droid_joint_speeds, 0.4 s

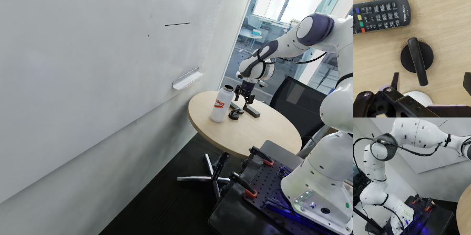R joints -51 50 1 -91 -5 141 -109, 439 -524 109, -2 -1 -100, -88 47 2, 86. Camera 165 678 685, 42 -71 -56, -77 -61 19

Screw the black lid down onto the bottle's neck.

[0.00, 0.00, 0.01, 0.00, -0.02, 0.00, 0.01, 0.00]
